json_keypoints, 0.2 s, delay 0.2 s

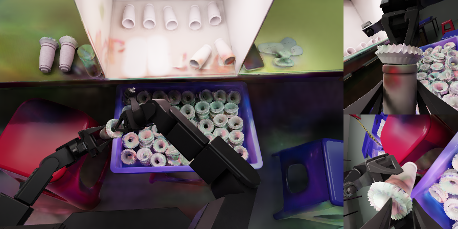R 428 -40 -32, -8 75 -65, 39 -58 -72, 29. L 426 5 -63, 45 -89 12, -79 -45 -42, 46. Camera 107 -176 750, 42 -5 -91, -5 -100 3
{"right": {"points": [437.9, -130.7, 45.8, 418.6, -25.9, -14.7, 437.9, -54.3, -50.0]}, "left": {"points": [372.9, 111.6, -77.1, 400.3, -9.8, -76.9, 452.7, 20.2, -49.3]}}

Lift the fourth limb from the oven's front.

{"right": {"points": [436.7, -146.3, 59.9, 419.7, -41.4, -1.2, 439.2, -70.7, -36.5]}, "left": {"points": [373.4, 112.7, -75.1, 418.4, 1.4, -65.4, 434.7, 10.7, -56.7]}}
